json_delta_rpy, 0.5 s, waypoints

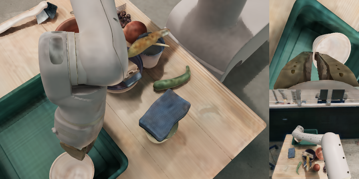R 748 153 64, 33 15 -93, 84 40 36, 6. Camera 731 315 597, -30 -34 -89, -74 67 0

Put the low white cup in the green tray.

{"arm": {"position": {"x": 0.2, "y": 0.1, "z": -0.1}, "grip": 0.17}}
